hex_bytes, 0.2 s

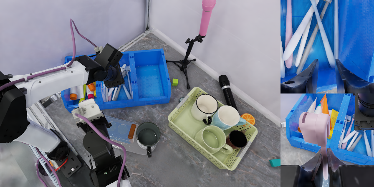R -163 571 241, -37 12 92, 92 -3 38, 6. L -89 676 406, 18 85 50, 95 -29 16, 23. Camera 767, 0 89 46, 100 0 0

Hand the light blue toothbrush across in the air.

8008037FD800800800FFF7C17E68707FD80C7EBB98
